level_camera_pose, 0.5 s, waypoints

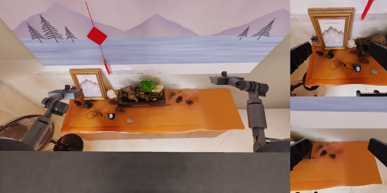R 538 806 636, 3 69 72, 100 -4 -1, 96. L -523 863 563, 2 69 73, 100 -1 -1, 96. Base. Camera 1369, 0 86 51, 100 0 0
R634702409503569572600496499096 L369716391502569573600499499096 B500500500

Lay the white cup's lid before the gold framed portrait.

B512504470
